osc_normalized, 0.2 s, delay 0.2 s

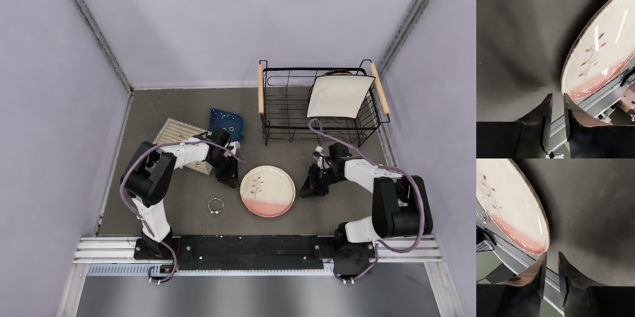R 190 -190 38, 11 58 -80, -14 -79 -60, 17. L 231 57 34, -9 -53 -84, -14 -83 54, 17. Camera -160 18 946, 48 3 -88, 0 -100 -3

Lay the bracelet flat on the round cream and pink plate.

[0.000, -0.137, 0.081, 0.000, 0.002, -0.005, 0.39, -0.043, 0.053, 0.059, 0.088, -0.045, 0.025, 0.33]
